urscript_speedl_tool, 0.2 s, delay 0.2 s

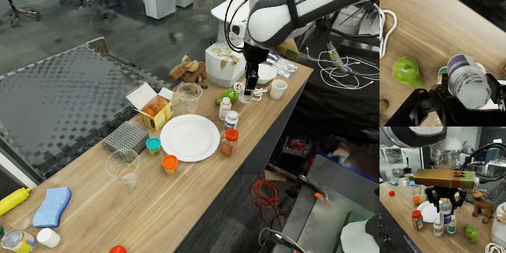R 194 466 587, 2 100 1, -14 1 -99, 46. Camera 644, 0 75 66, 100 0 0

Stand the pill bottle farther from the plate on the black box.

speedl(in_tool([-0.248, 0.110, -0.023, 0.00, -0.01, -0.35]), a=5)
rq_move(237)
